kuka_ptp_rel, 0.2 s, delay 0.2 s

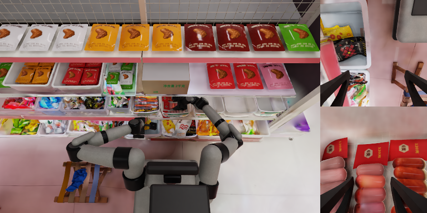R joints -35 36 -40 -93 7 18 -59, 517 -40 453, 7 68 -73, 100 -3 7, 57. L joints -55 73 -75 -141 -7 57 -58, 309 186 474, 1 0 -100, -100 0 -1, 89. Camera -106 33 1592, 47 2 -88, 2 -100 -1

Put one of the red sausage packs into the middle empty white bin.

R: PTP_REL {A1 -0.57, A2 -0.95, A3 -0.36, A4 1.28, A5 -0.83, A6 0.48, A7 -1.04}
R: GRIP(59.1)
